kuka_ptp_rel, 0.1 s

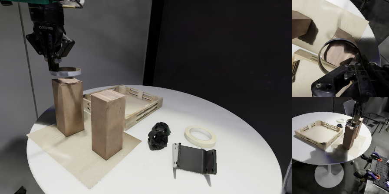R joints -7 -25 15 -139 7 116 -18, 415 68 210, 1 0 -100, -38 92 0, 3. Camera 181 -375 313, 82 45 -36, 51 -85 12

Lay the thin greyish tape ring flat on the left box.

PTP_REL {A1 -0.06, A2 -0.01, A3 0.07, A4 -0.01, A5 0.03, A6 -0.02, A7 -0.03}
GRIP(0.2)
